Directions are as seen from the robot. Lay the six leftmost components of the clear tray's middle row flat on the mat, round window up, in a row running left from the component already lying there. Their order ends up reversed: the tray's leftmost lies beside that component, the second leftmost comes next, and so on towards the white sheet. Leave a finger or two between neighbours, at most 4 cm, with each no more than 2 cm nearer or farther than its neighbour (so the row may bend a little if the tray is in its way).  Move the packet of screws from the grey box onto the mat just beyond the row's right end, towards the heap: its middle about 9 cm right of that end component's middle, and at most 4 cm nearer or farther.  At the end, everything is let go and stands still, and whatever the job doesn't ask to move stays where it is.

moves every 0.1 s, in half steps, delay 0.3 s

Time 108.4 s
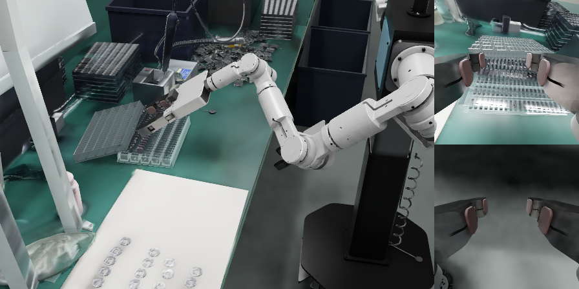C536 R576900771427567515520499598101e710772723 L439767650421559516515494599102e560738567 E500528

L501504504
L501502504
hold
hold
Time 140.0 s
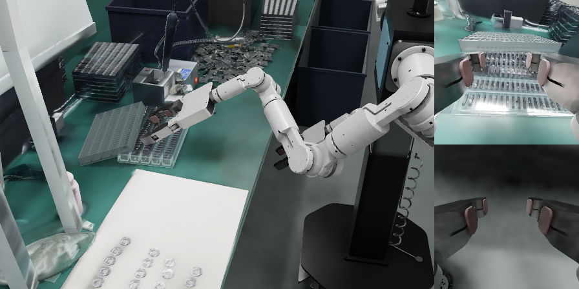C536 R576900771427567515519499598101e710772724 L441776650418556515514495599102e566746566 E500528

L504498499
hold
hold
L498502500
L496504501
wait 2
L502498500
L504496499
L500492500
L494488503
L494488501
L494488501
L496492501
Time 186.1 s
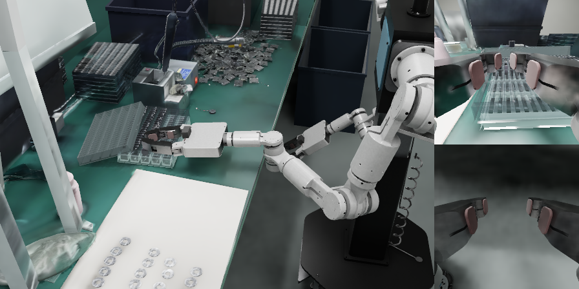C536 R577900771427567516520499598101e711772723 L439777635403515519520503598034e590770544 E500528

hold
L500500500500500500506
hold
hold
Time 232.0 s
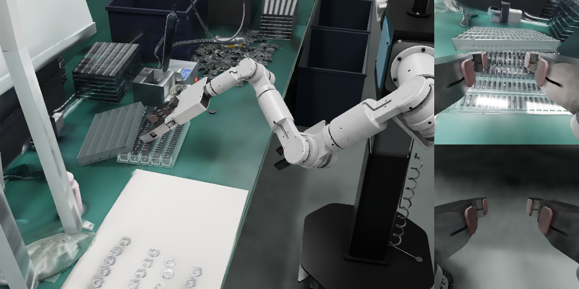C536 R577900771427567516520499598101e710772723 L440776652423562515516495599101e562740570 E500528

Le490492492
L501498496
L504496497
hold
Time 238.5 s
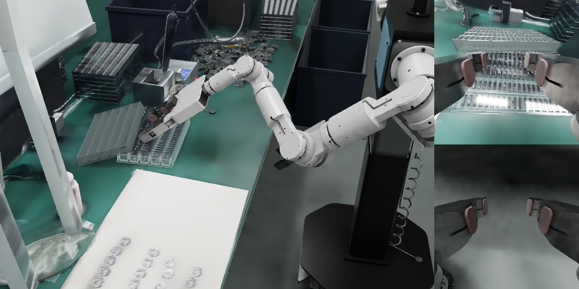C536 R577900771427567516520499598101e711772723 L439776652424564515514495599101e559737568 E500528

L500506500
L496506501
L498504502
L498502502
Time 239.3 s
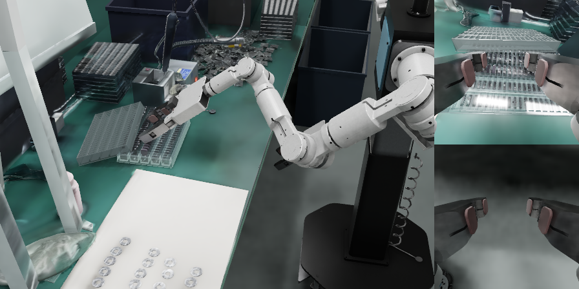C536 R576900771427567515519499598101e710772723 L439776652424563515515495599101e560737568 E500528

hold
hold
L498502500
L496504501
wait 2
L500500500
hold
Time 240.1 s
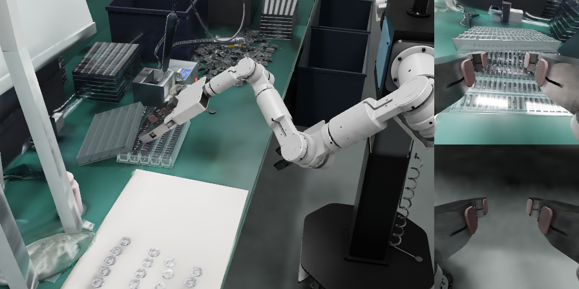C536 R576900771427567515519499598101e710772724 L439776651423563514514495599101e560737568 E500528

hold
hold
hold
L500496500
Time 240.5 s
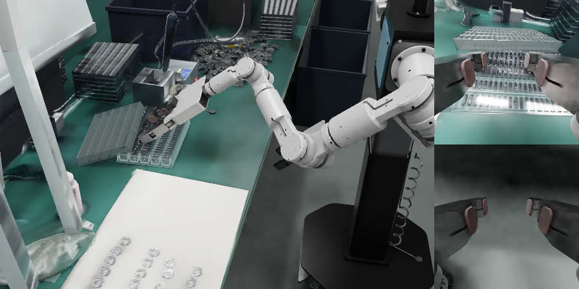C536 R576900771427567515519499598101e710772723 L439776651424563515515495599101e560737568 E500528

L500492500
L498494502501500506500
L496496503500500510500
hold
L502500498501500506500
L498494492502500512500
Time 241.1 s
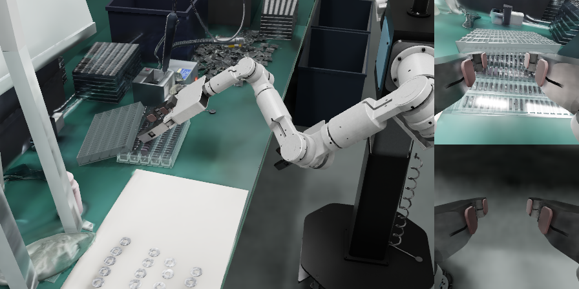C536 R577900771427567515520499598101e710772723 L439775651422561514514495599101e560738567 E500528

L500498492502500508500e516528491
L501504496e513514502
hold
hold
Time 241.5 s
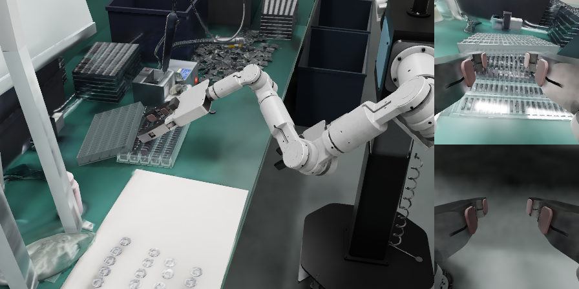C536 R577900771427567515520499598101e710772723 L438774650418556514514495599101e562742565 E500528

hold
L501498506499500496500
L502498510499500494500
L502496512499502494500
L502498508
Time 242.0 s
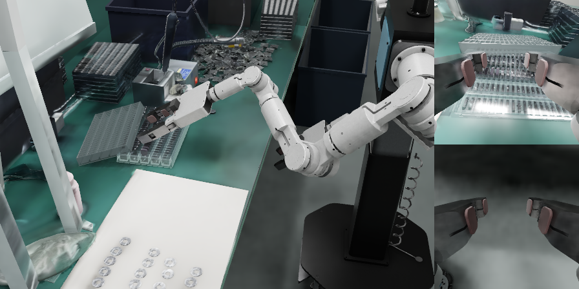C536 R577900771427567515520499598101e710772723 L439775651419557515514494599101e563743565 E500528

L502498508499500496500
L501500506499500494500
L501496506
L502498502
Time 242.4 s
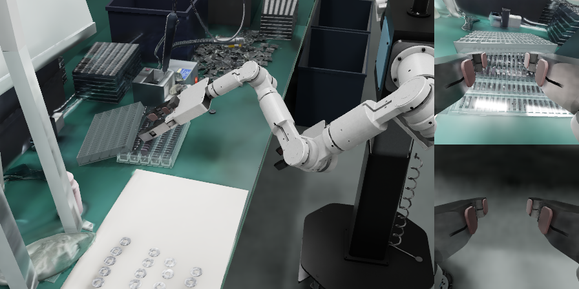C536 R577900771427567515520499598101e710772723 L439774652421560515515494599101e562740568 E500528

L502502500
L502504500
L502504500
L502504500
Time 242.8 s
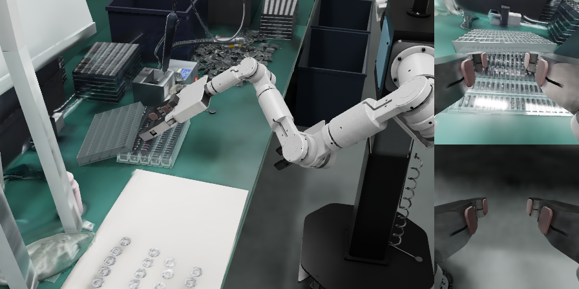C536 R577900771427567515520499598101e710772723 L440774653422561515515494599101e561739569 E500528

L502504500
L502504500
L502504500
L502504500
L502504500
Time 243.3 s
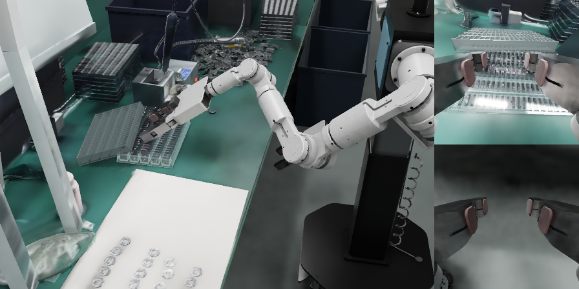C536 R577900771427567515520499598101e710772723 L440775653422561515515495599101e562740569 E500528

L502504500
hold
hold
hold
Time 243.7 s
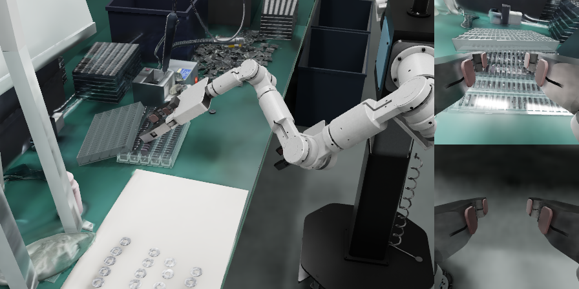C536 R577900771427567515520499598101e710772723 L440776652422561515515495599101e562740569 E500528

hold
L500502498
L499502494
L499502496
hold
L498502498
L496502499
L498502500
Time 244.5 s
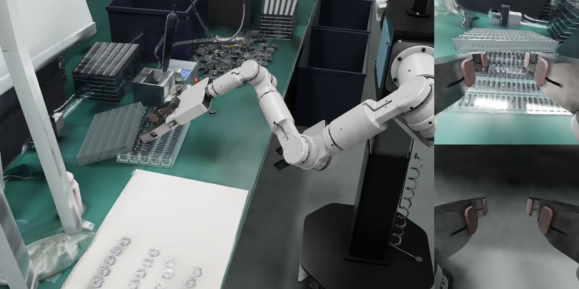C536 R577900771427567515520499598101e710772723 L440775652422560515515495599101e562740568 E500528

hold
hold
L500498498
L502496500
hold
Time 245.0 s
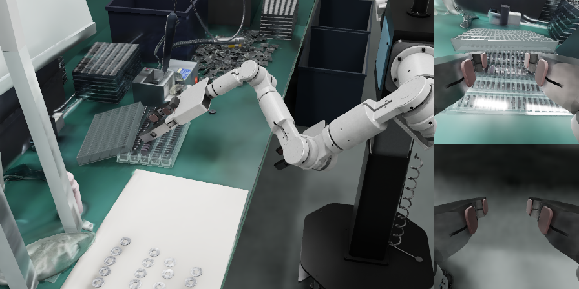C536 R577900771427567515520499598101e710772723 L440776653422560515515495599101e562740568 E500528

hold
L498502498
L498504498
L498500500
hold
L502498500
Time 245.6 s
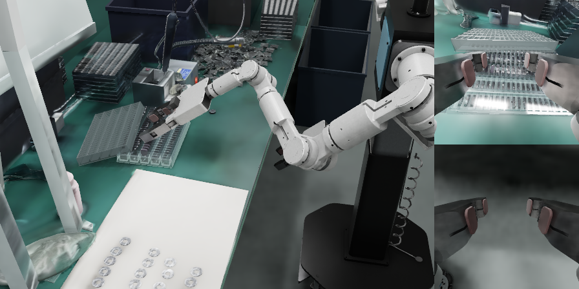C536 R577900771427567515520499598101e710772723 L440776653422560515515495599101e562740568 E500528

L504496499
hold
hold
L498502500
L498502500
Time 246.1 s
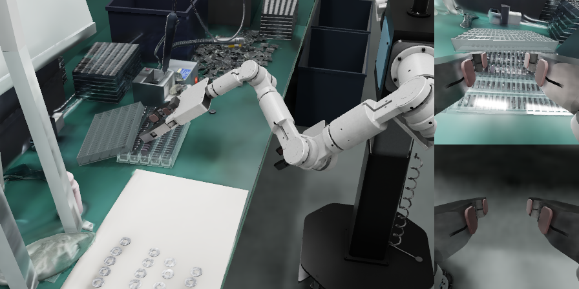C536 R577900771427567515520499598101e710772723 L440776653422560515515495599101e562740568 E500528

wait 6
L500498498
L501498494
L501498496
hold
hold
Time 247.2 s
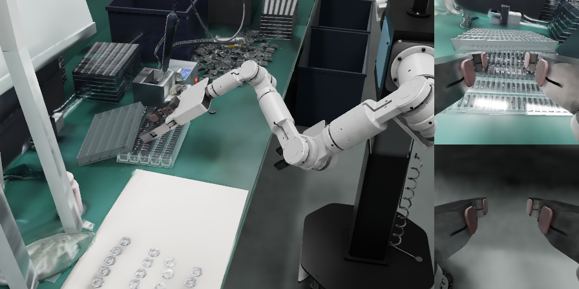C536 R577900771427567515520499598101e710772723 L440776652422560515515495599101e562740568 E500528

L498500500
L496502501
hold
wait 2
L502498498
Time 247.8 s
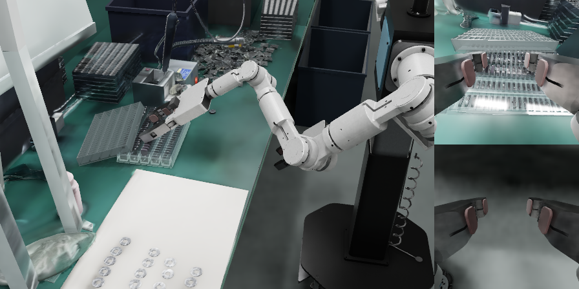C536 R577900771427567515520499598101e710772723 L440776652422560515515495599101e562741568 E500528

L503498495
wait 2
L498500500
L496502501
hold
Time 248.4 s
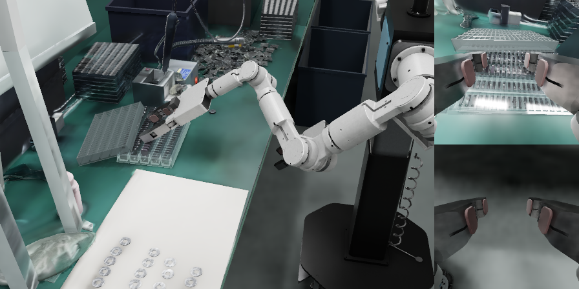C536 R577900771427567516520499598101e710772723 L440776652422560516516495599101e562741568 E500528

hold
hold
L502500500
L502498500
hold
hold
L498500500
L496502501
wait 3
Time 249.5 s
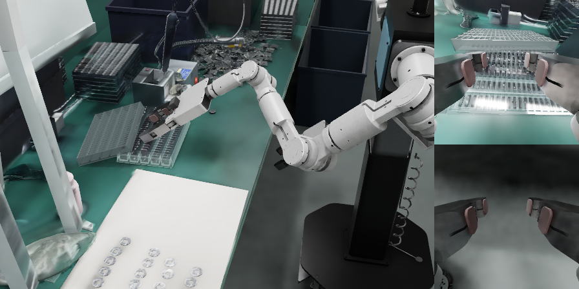C536 R577900771427567515520499598101e710772723 L440776652422560515515495599101e562741568 E500528

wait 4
L502500498
L503500495
L503500495
hold
hold
hold
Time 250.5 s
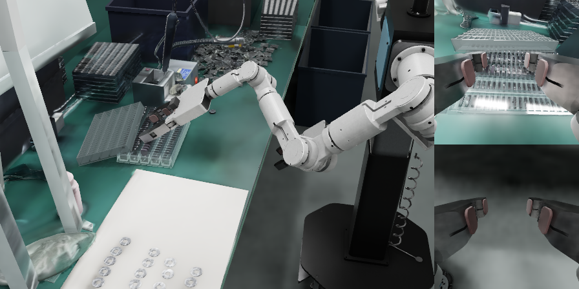C536 R577900771427567516520499598101e710772723 L440776652422560516516495599101e562741567 E500528

L498500500
L496502501
hold
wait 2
L502500498
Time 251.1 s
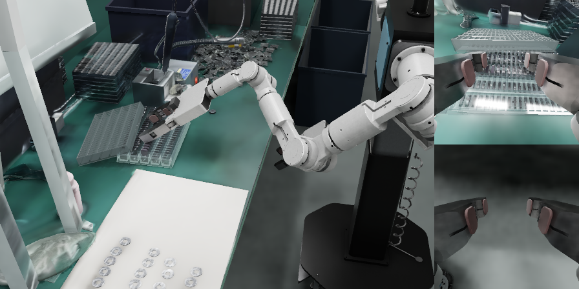C536 R577900771427567516520499598101e711772723 L440776652422560516516495599101e562741567 E500528

L504496499
L502498500
hold
L498500500
L496502503
L496502503
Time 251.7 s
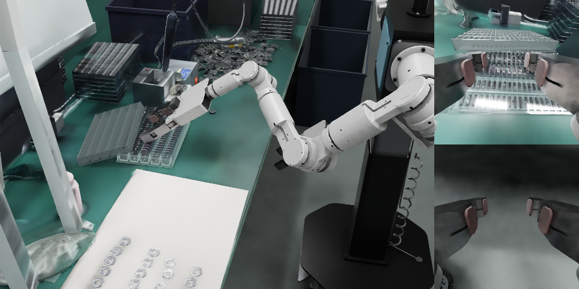C536 R577900771427567516520499598101e711772723 L440776652422560516516495599101e562741567 E500528

hold
hold
hold
hold
hold
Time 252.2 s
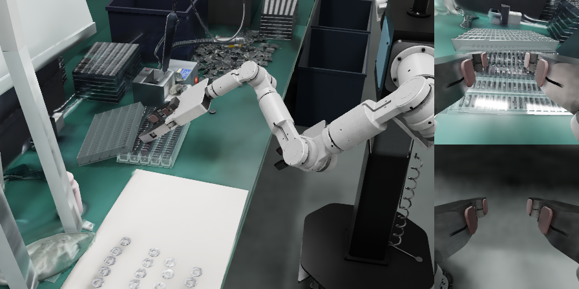C536 R577900771427567516520499598101e710772723 L440776652422560515516495599101e562741567 E500528

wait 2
L500498500
L496494501
L492490502
L492488500
L492488502
L496492499500500502500
L497494496501500506500
L499498494502500508500
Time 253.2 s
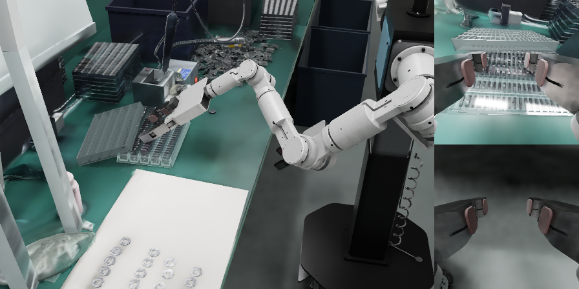C536 R577900771427567515520499598101e710772723 L439775652422561515515494599101e561741567 E500528

L501500494502500508500
L501500496499500506500
hold
hold
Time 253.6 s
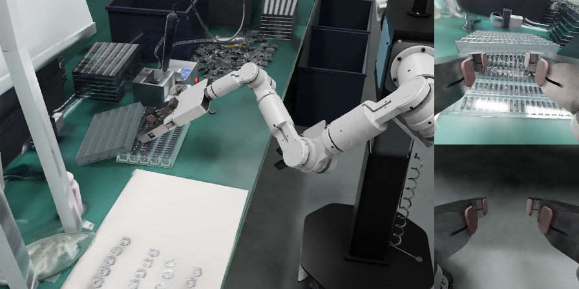C536 R577900771427567516520499598101e711772723 L438775650419557515514494599101e562742566 E500528

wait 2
L502492502506496501500
L509486504512492498500
L509492504510494498500
L505496505506496499500
